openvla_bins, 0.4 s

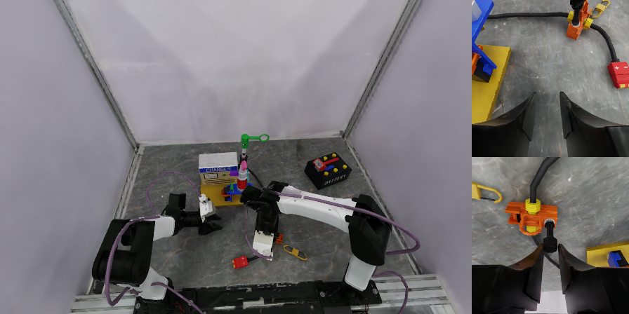R 113 258 834, -1 71 70, -98 -14 14, 21. L -66 260 879, 94 7 35, 19 73 -66, 36. Camera 893, -2 -66 -76

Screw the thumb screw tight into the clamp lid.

127 132 128 144 137 132 0 128 128 128 128 128 128 106
